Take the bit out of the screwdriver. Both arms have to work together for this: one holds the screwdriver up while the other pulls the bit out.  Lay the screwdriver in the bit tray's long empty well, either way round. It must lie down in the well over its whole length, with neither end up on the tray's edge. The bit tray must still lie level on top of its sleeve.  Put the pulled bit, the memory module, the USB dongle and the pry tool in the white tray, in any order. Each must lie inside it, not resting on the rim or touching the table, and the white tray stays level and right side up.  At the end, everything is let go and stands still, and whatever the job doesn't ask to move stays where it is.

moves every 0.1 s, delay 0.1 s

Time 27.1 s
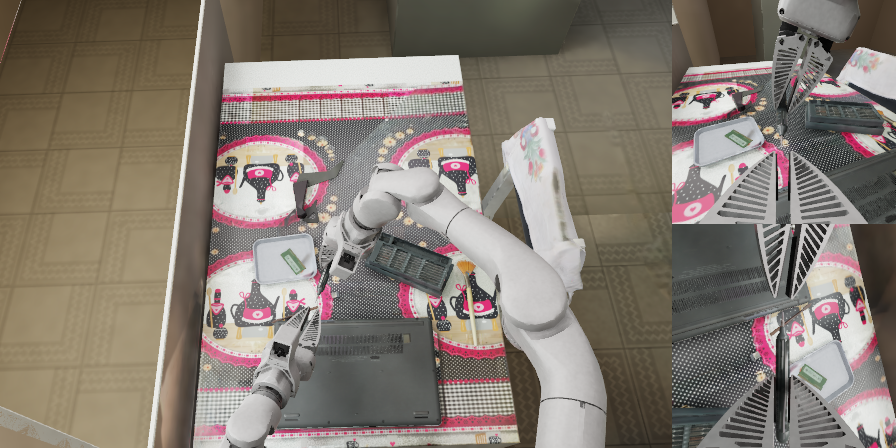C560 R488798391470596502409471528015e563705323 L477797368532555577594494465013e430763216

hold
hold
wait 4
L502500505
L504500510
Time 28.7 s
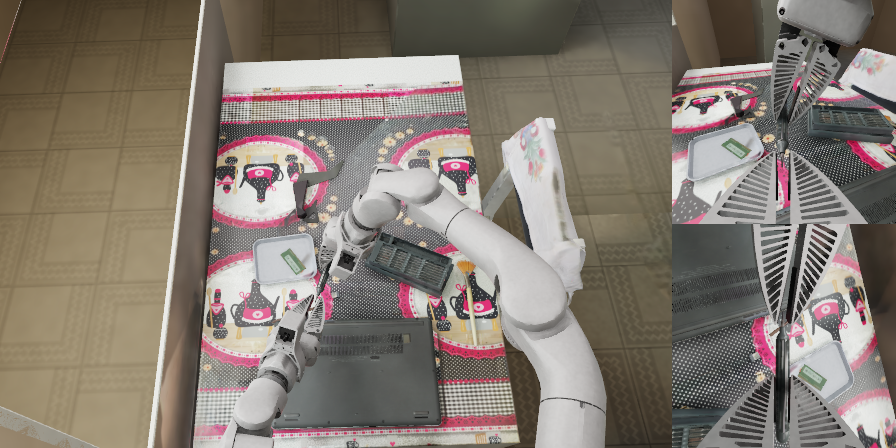C560 R488798390470595502409471528015e563705323 L479797375532555577594494466013e432765224

L500501500499501500495
L500501500499501500495
L500500500500500500494
L500500499500500500495
hold
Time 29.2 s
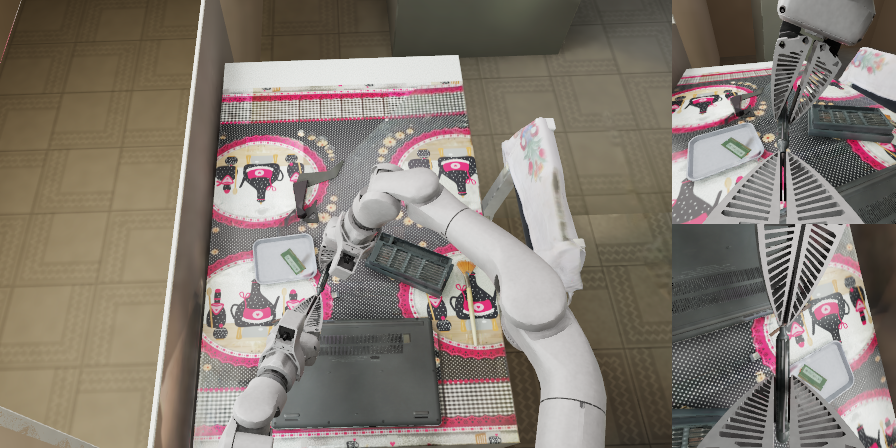C560 R488798390470596502409471528015e563705323 L479797375532555577594494465003e432766224

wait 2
L500500498500500500504
L499500497
L498500494
L497500492
L496500489
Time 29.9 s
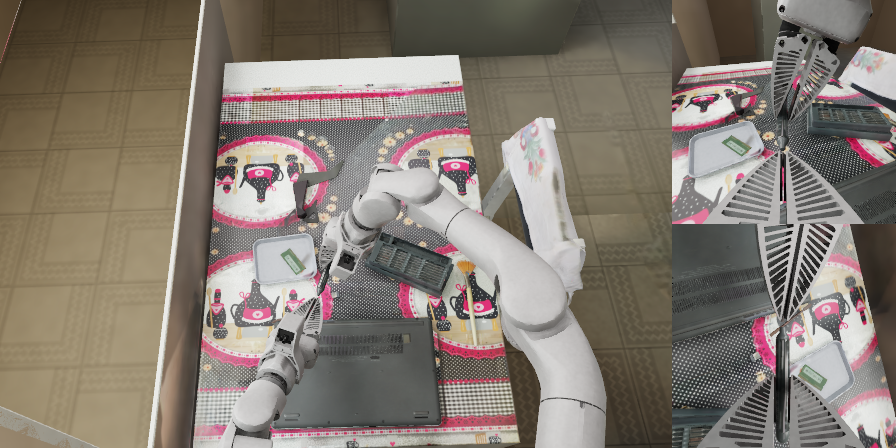C560 R488798390471596502408471528015e563705323 L478798374532555577594494465003e432765222

L496500488
L496501488
L497500489
L499500494
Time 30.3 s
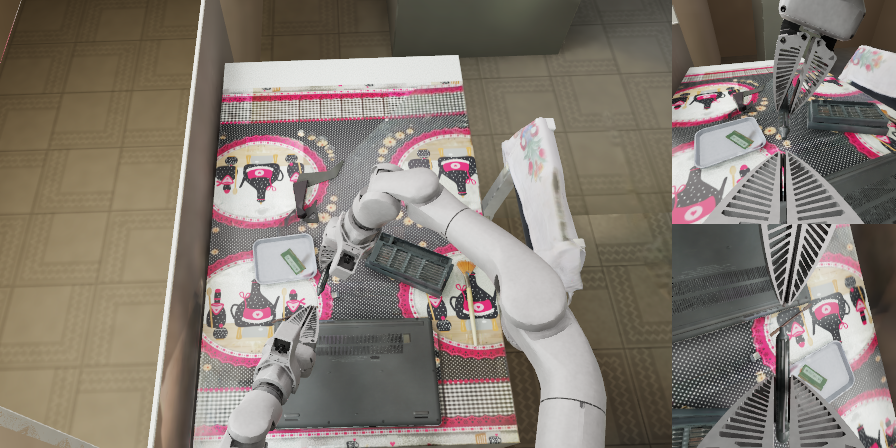C560 R488798390471596502408471528015e563705323 L476798369531555577594495466003e431764218

L500500498
hold
hold
L502499500
L502499500
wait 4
R504501501500503500500 L492500504500497500500
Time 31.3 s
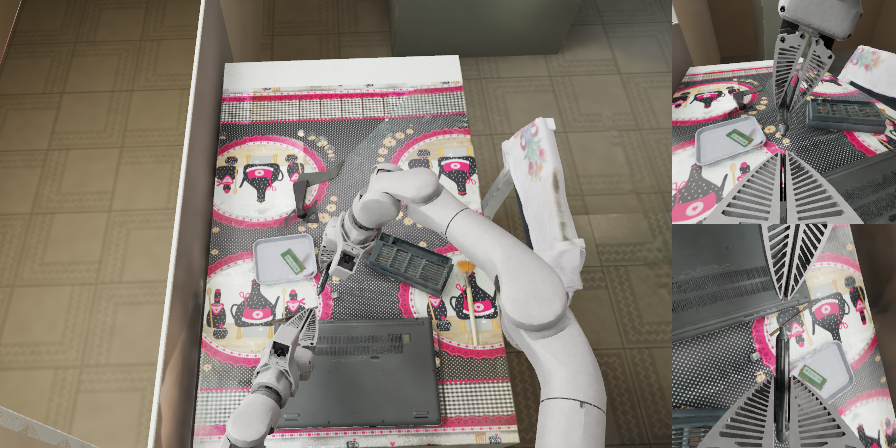C560 R488798390470596502408471528015e563705323 L476798368532555577594494465002e431763217

R508502503499507500500 L484500509500495500500
R515502505498513499500 L471503521497491503500
R520503505497516499500 L464506531495489505500
R524503506497518499500 L466507541492491509500
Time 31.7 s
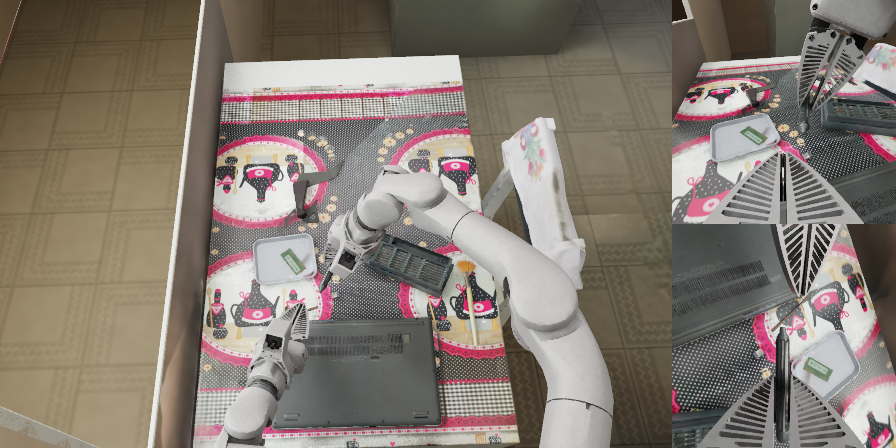C560 R492799392471596504413472540015e567705322 L469799373524558578596495473002e432765223

R526503507497520499500 L472510546488494512500
R526503506496521499500 L477507550487496513500
R526504506496520499500 L476506551488497514500
R525504507497520499500 L476506551488498514500
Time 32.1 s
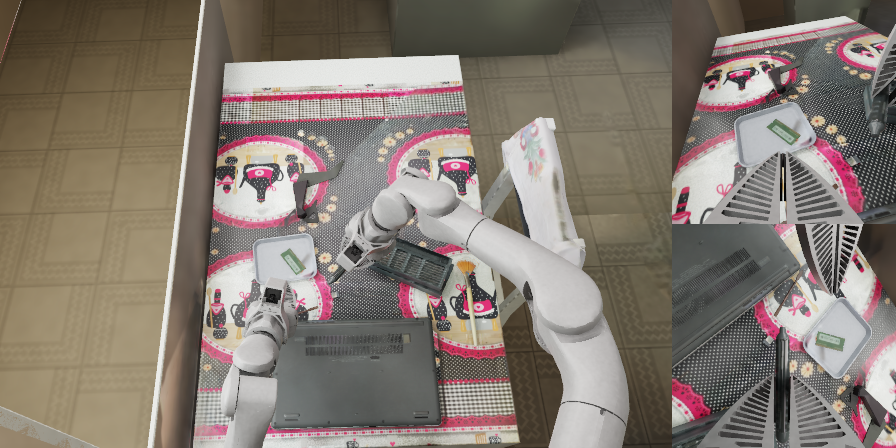C560 R501801394474596508427475564015e574705321 L458805389509573568598506481002e435767253

R525503506496520499500 L484511550485498514500e550472583
R524503505496520499500 L486513553483498515500e541461590
R523504505496520499500 L488511555483498515500e529450591
R523505505496520499500 L494511545489500510500e519458565
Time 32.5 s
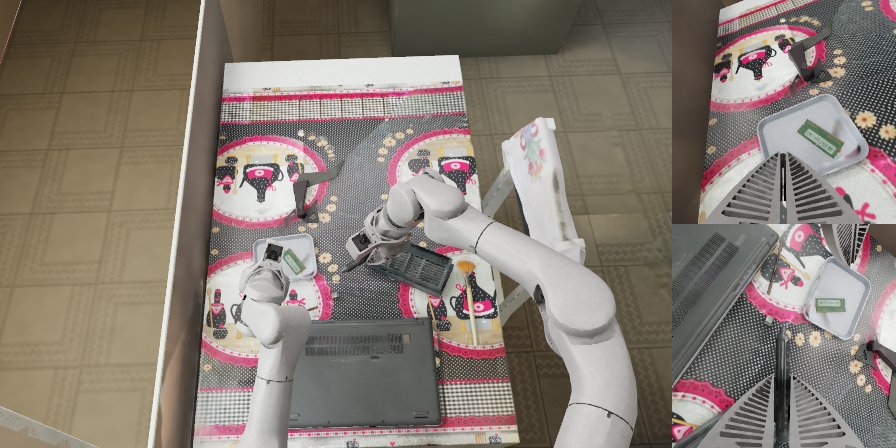C560 R510802397478597511448479583015e577705320 L448813405493585552596520481002e446759278

R523505504496520499500 L494513533495500506500
R523505504496520499500 L497516518498500504500
R523505505496520500500 L503516509
R523505505496520500500 L502509504
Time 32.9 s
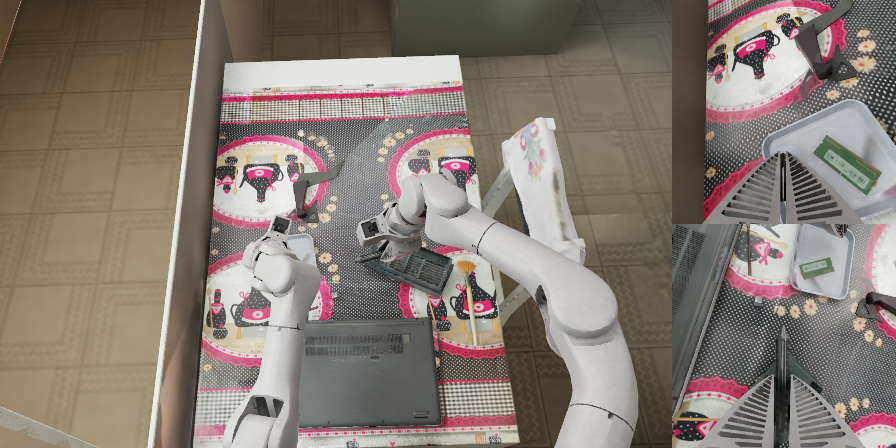C560 R520804400483598511474484595015e578705319 L446820415486588545595526480002e451749294

R522505505497520499500 L501504502
R521505505497520499500 L501500502500500500514
R521505505496520499500 L500500501500500500511
R522505505496520500500 L500499501500500500506
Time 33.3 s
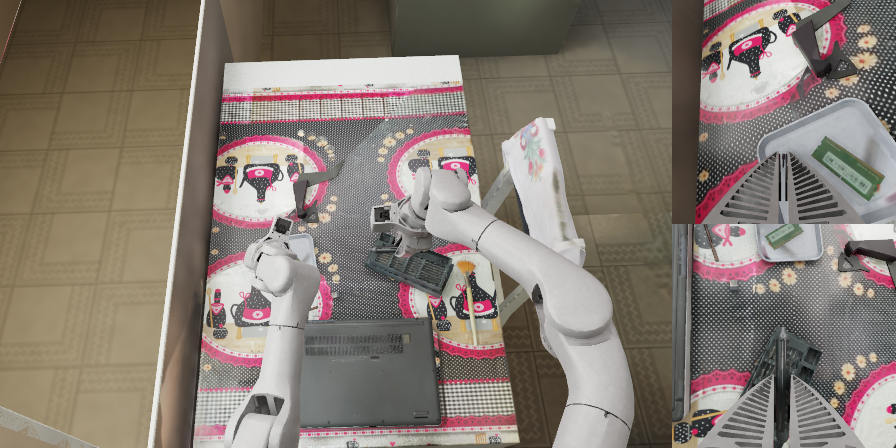C560 R529805403487598512502488599015e575707320 L446822416486588545594526479009e451748294

R521505504496520500500
R520506504496519499500
R518505504496518499500
R512504502497514500500
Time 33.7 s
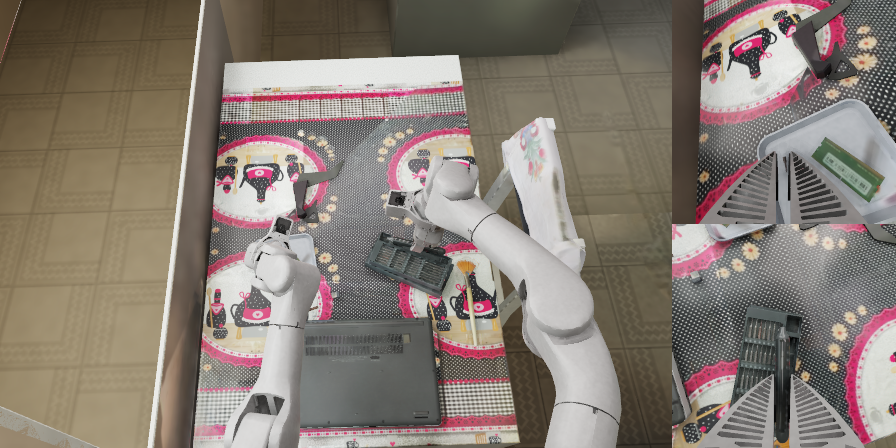C560 R538806406492599510529492595015e570708321 L446822416486588545594526479013e451748294

R508504501498510501500 Le495500502
R502503499499505501500 Le495500502
R499502497 L495499500
R497501498 L499498501
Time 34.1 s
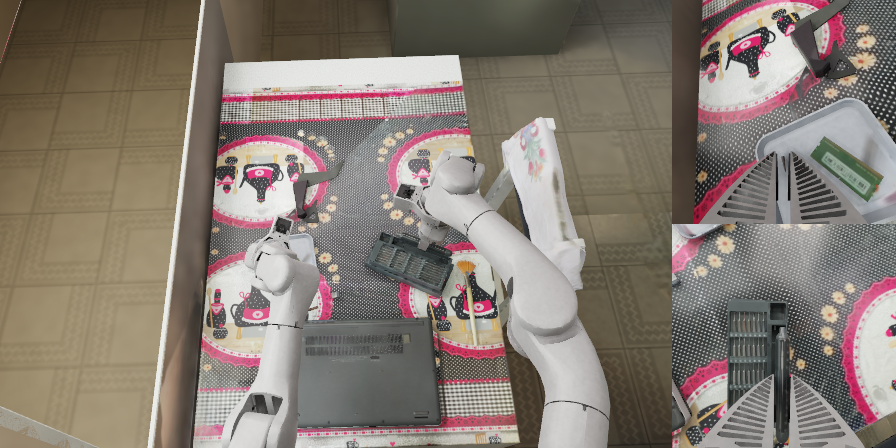C560 R541807407493599510540494591015e565710321 L446822416486588545595525479013e450748295

R498500498
R498500498
R498500499
hold
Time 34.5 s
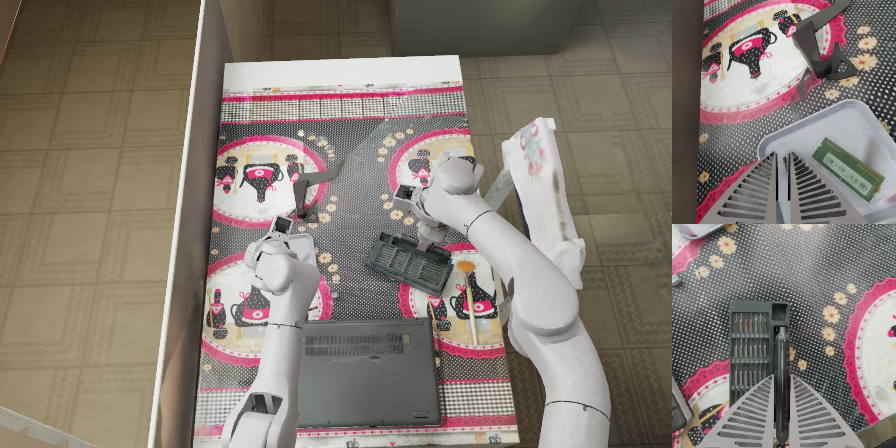C560 R541807406493599509540494591015e565710321 L446822416486588545594526479013e450748295

hold
R498500499
hold
hold
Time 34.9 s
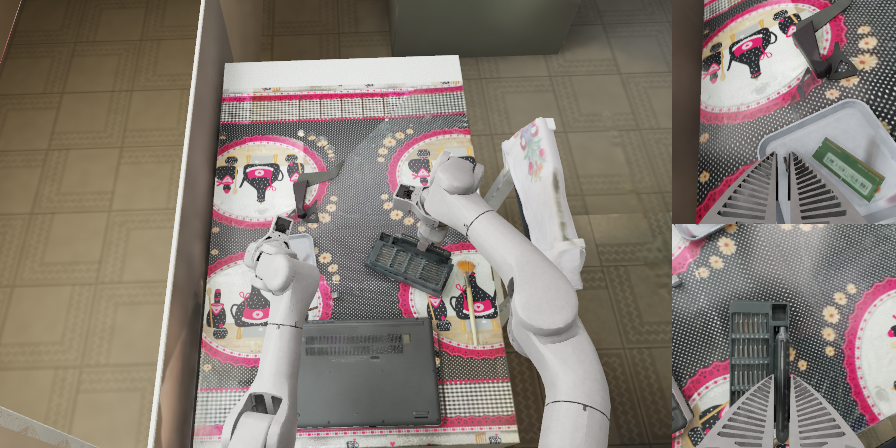C560 R541807406493599509541494591015e565710321 L446822416486588545594526479013e450748295

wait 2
R500504500
R500508500
R500512500
R500513501e488507500
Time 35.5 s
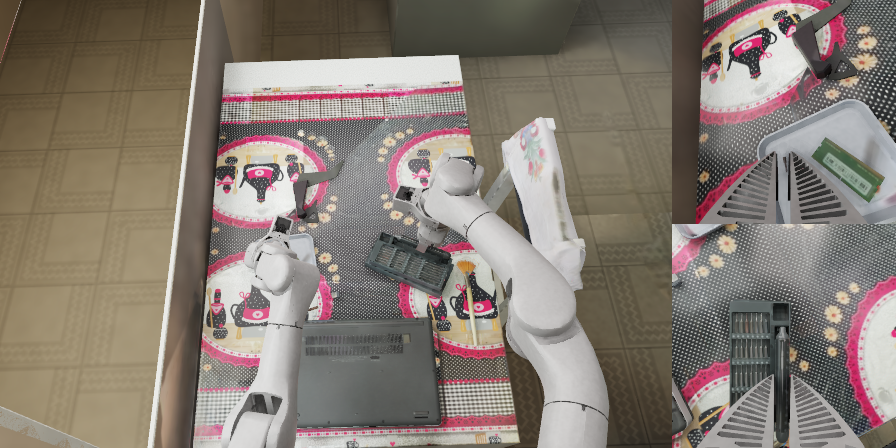C560 R541809406492599509541495591015e565711321 L446822416486588545594526479013e450748295

R500511501e488506500
R502509501e490504500
R502506501e491502501
R502504502e492500501
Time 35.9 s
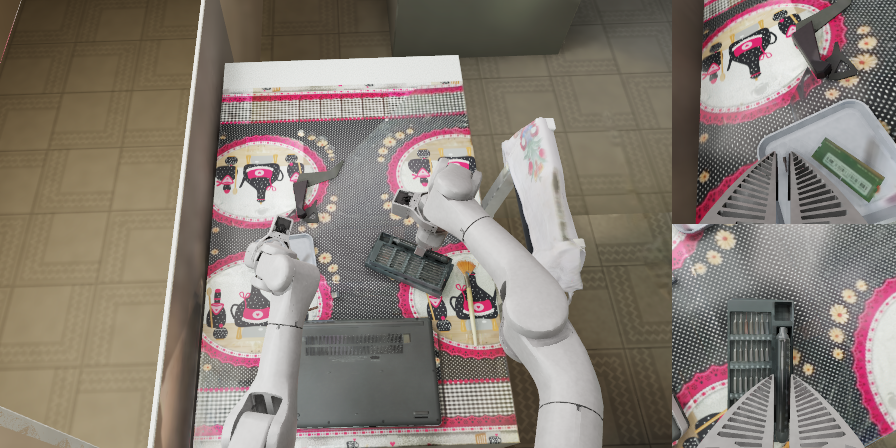C560 R540813406492599509541496591015e563713321 L446822416486588545594526479013e450748295

R502502502e493499501
R503502501e494498501
R503501501500500499514e494498501
R503500502500500499507e494498501
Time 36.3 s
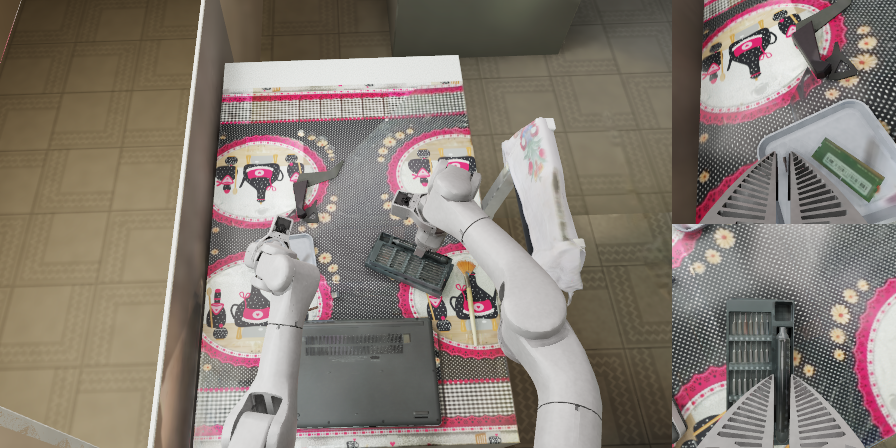C560 R540814406492599509541495591017e562713321 L446822416486588545594526479013e450748295

R501498502
R501499501
R502500501
R503500501
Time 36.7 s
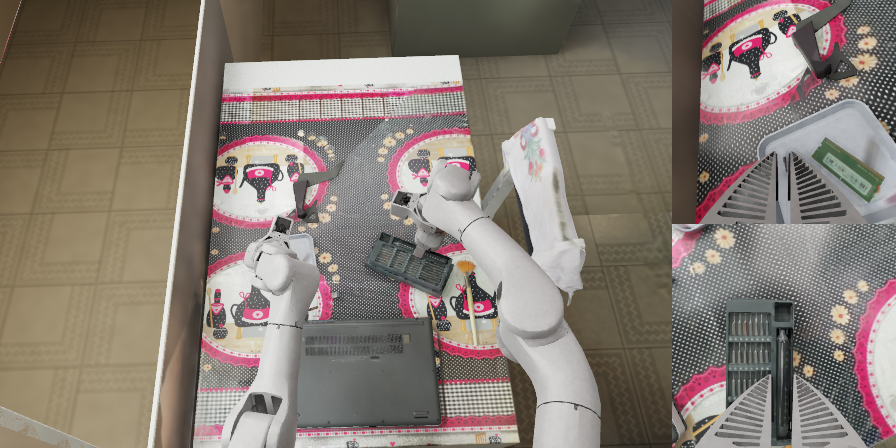C560 R540814406492599509540495591022e562713321 L446822416486588545594526479013e450748295

hold
hold
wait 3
R501492499 L500498500498502501500
R501485498 L500495499496505501500
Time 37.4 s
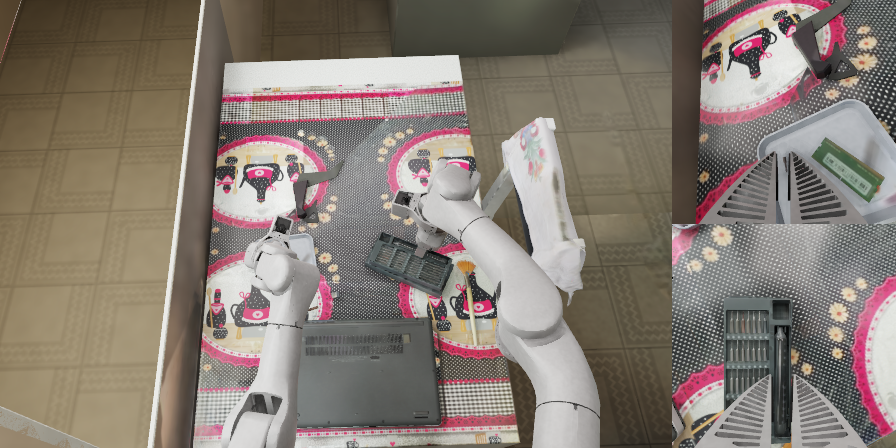C560 R540814406492599509540495591022e563712321 L446821416486588545594525479013e449747296

R513478492 L498490498493509503500
R522474485 L493486498492512504500
R536477478 L492485498491513505500
R542483474 L491485497490513506500
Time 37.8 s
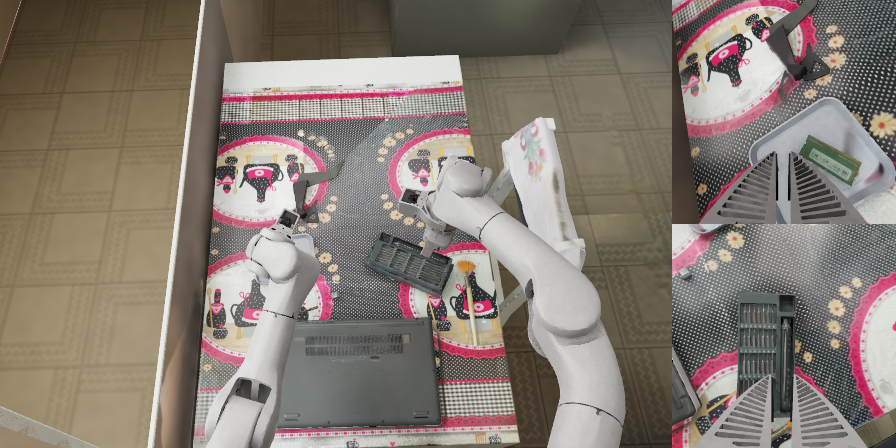C560 R545805401492599509540495592022e575707319 L451818415491592537589524461013e442742302

R543487473 L496486494490513505500e489476520
R539488474 L499487492490513505500e494479515
R530490481 L508492490491513504500
R522493487 L506492492492511504500
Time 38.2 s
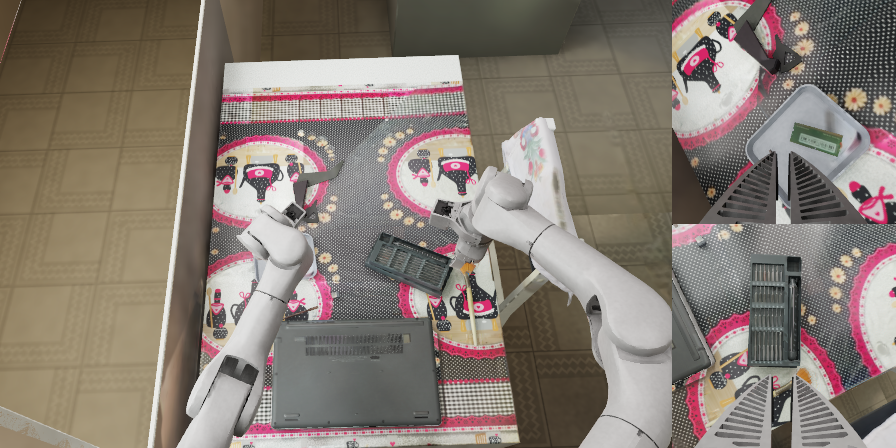C560 R559800391492599509540495592022e593703312 L453814411492597524578521441013e437732310

R512496493 L505493492493510503500
R505499497 L496489495494508504500
R502500499 L504488492492511503500
L510488488490513503500
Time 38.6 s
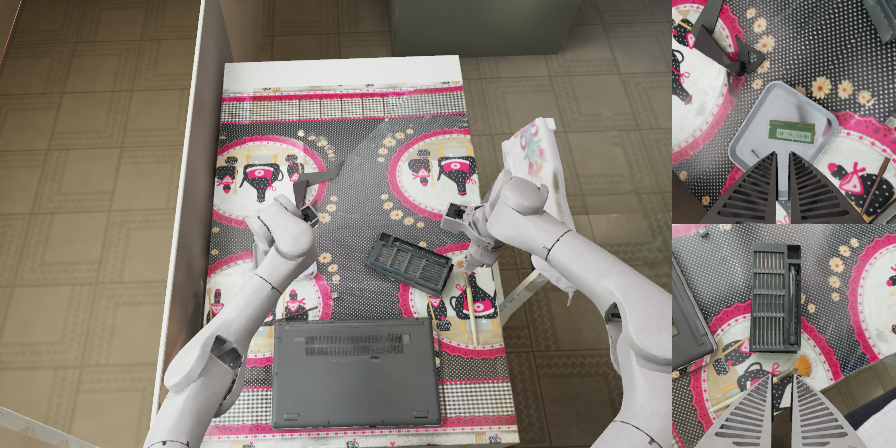C560 R563799389492599509540495591022e597702309 L459814405491599514565516426013e434719317

L508486489491514504500
L512487487491515504500
L514491481490514503500
L517493477490513503500
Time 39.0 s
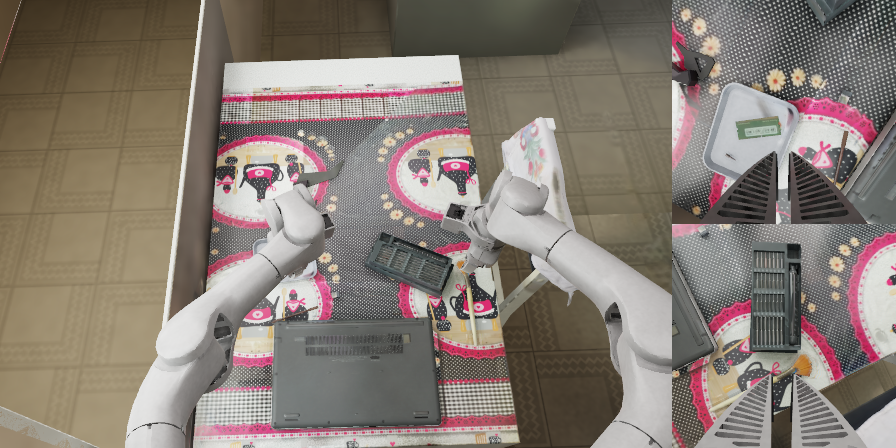C560 R563799389492599509541495591022e597702309 L465813396487599500548506412013e437705322

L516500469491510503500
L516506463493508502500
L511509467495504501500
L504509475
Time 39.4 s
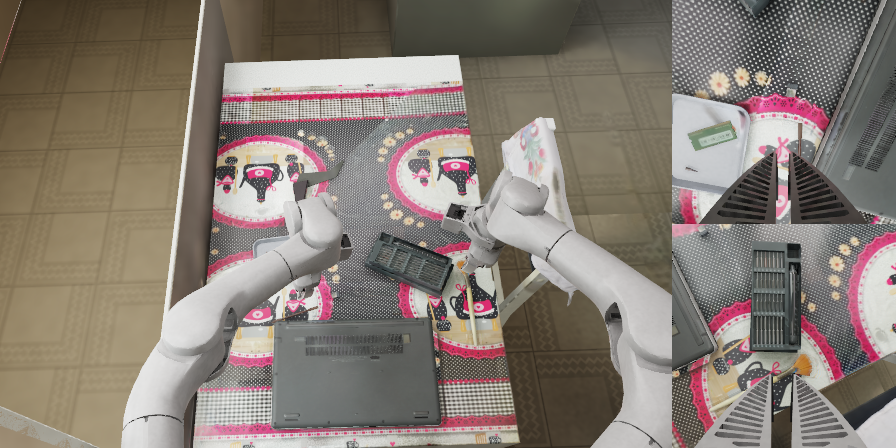C560 R563799389492599509541495591022e597702309 L471815383483598490536496407013e441699323

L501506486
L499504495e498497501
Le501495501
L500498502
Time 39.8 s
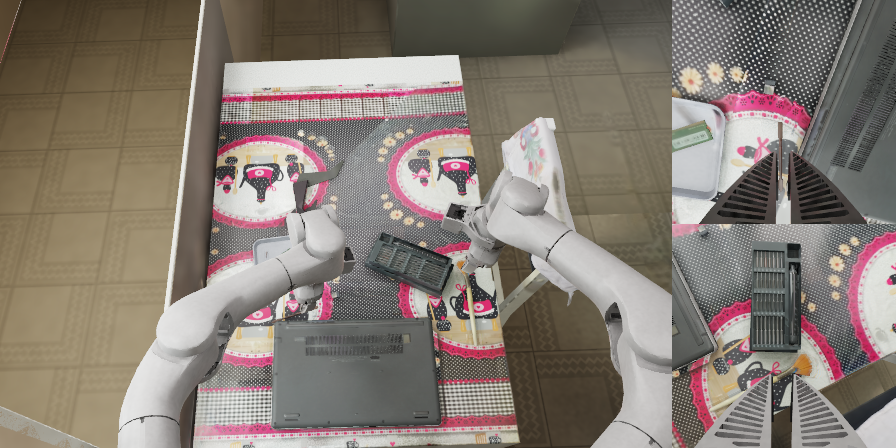C560 R563799389492599509541495591022e597702309 L472818377483598488536495407013e439699323

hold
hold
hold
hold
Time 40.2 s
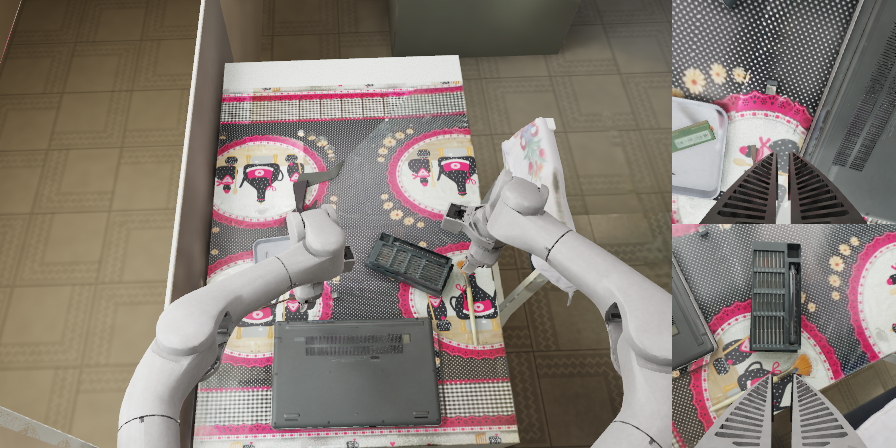C560 R563799389492599509541495591022e597702309 L472817378483598488536495407013e439699323

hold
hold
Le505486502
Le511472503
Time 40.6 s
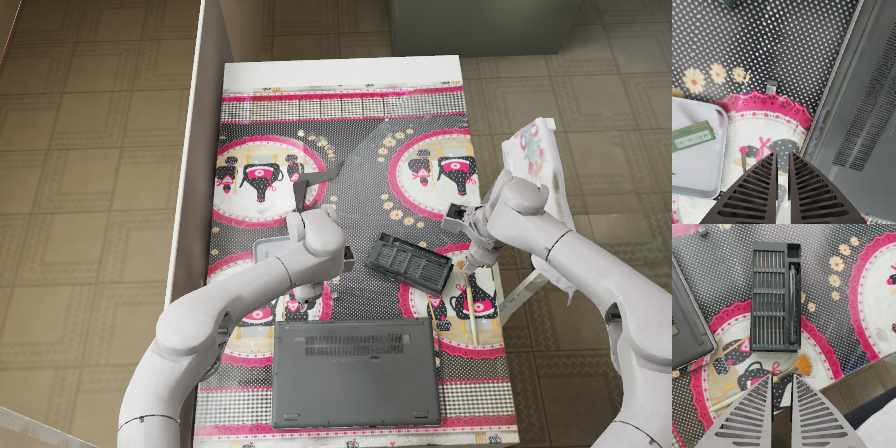C560 R563799389492599509541495591022e597702309 L472818377483598487536494407013e439698323

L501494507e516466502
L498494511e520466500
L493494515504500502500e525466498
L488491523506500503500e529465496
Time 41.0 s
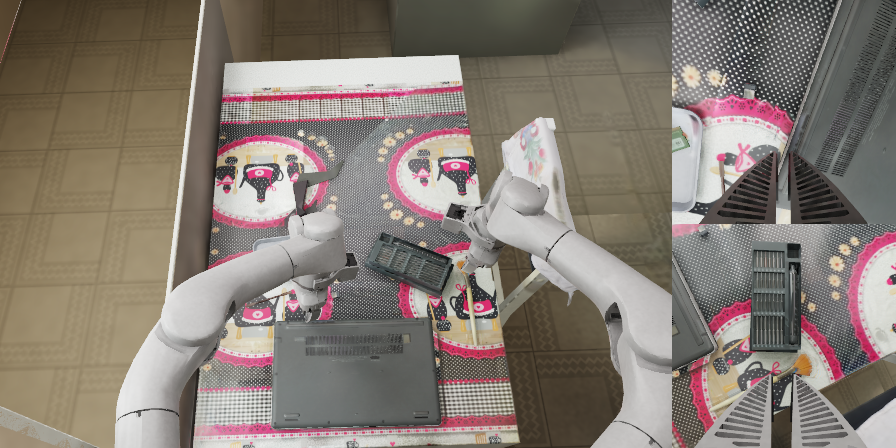C560 R563799389492599509541495591022e597702309 L476820371486597482536488407013e444689324

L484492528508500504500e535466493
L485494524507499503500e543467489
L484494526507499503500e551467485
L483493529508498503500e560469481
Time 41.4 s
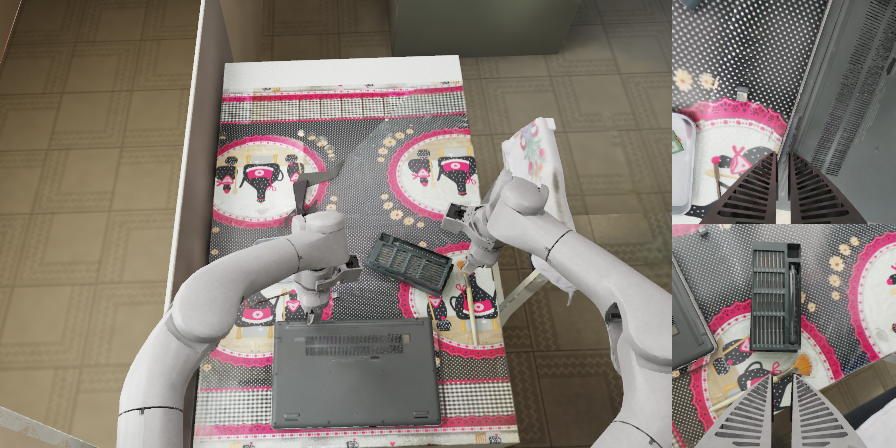C560 R563799389492599509541495591022e597702309 L477819370485597481534487407013e450684323

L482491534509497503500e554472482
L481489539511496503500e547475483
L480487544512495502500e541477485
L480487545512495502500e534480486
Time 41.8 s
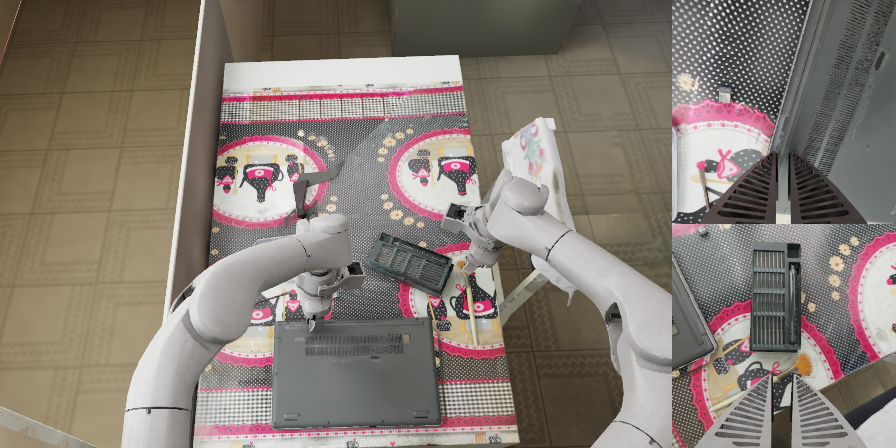C560 R563799389492599509541495591022e597702309 L477821366484596479531484406013e456681322

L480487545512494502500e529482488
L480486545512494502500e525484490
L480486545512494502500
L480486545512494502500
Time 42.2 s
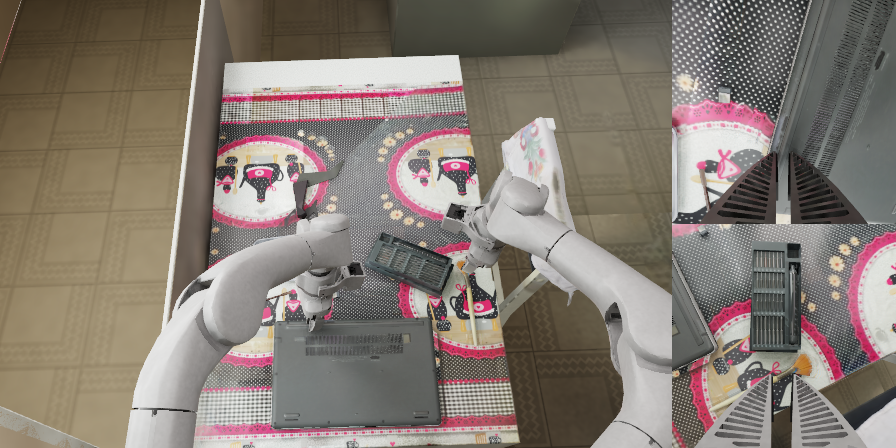C560 R563799389492599509541495591022e597702309 L477821367484596479531485406013e461679321

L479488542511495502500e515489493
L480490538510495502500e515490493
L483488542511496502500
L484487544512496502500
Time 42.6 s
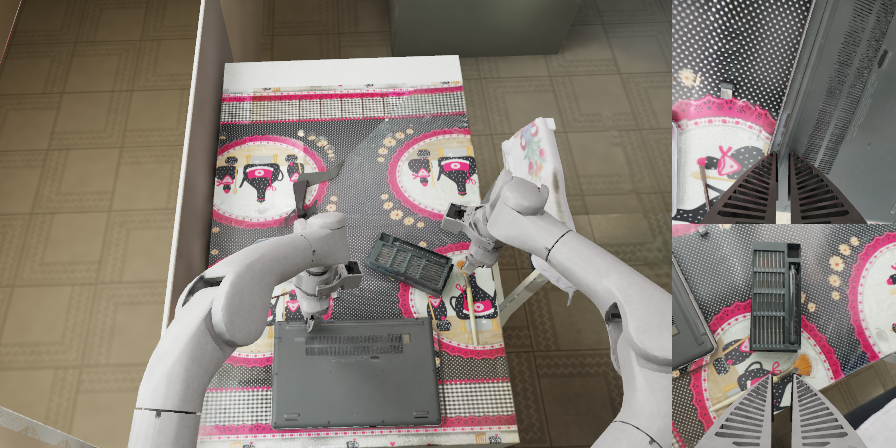C560 R563799389492599509541495591022e597702309 L477821367485596479532485407013e463678320

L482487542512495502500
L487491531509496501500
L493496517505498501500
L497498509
